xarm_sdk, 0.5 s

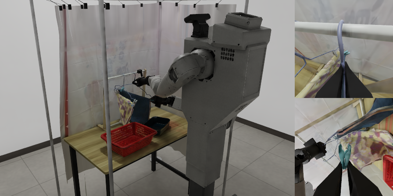R 650 -109 264, 97 17 -19, -25 44 -86, 12. L 875 -111 362, 92 29 -24, 30 -95 -1, 4. Base. Camera -846 1181 1005, 72 -60 -34, -64 -77 0
right.set_servo_cartesian([649.7, -109.5, 264.2, -102.5, 27.9, -85.7])
right.set_gripper_position(113)
left.set_servo_cartesian([874.8, -111.4, 362.4, -178.6, -75.9, 16.3])
left.set_gripper_position(42)
base.move(0.0, 0.0, 0.0)

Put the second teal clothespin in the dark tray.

right.set_servo_cartesian([607.5, -114.5, 220.6, -118.1, 17.0, -91.8])
right.set_gripper_position(0)
left.set_servo_cartesian([871.2, -117.0, 386.4, -177.6, -75.8, 10.8])
left.set_gripper_position(0)
base.move(0.0, 0.0, -0.1)
